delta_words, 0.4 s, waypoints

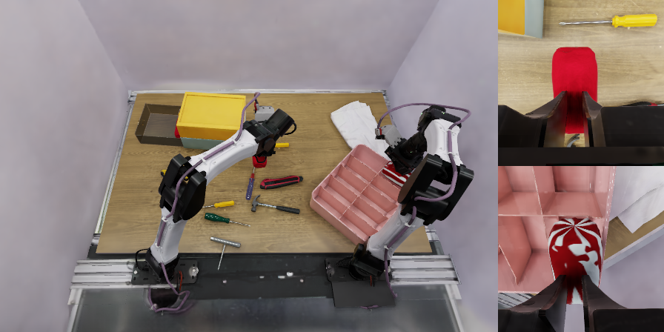R 507 852 470, -14 99 9, 69 3 73, 15. L 38 841 549, -5 79 62, 100 3 3, 14. Camera 961, 0 87 50, 100 0 0

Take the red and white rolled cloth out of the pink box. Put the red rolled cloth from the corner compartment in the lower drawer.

R left 110 up 59 away 29 tipaway 5 ccw 17 tipright 2 close 15 L left 114 up 77 near 19 tipnear 1 cw 4 tipright 1 close 14
